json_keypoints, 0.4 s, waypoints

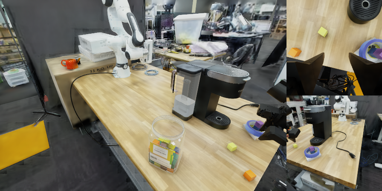R 252 36 108, 32 11 -94, 42 -91 4, 54. Camera 94 657 541, 78 -38 -50, -45 -89 -2
{"arm": {"points": [213.6, 22.8, 220.4, 236.8, 69.3, 106.1, 268.0, 2.1, 109.1]}}

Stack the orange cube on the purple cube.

{"arm": {"points": [189.9, 114.6, 207.8, 170.1, 157.5, 91.5, 237.6, 128.2, 92.5]}}
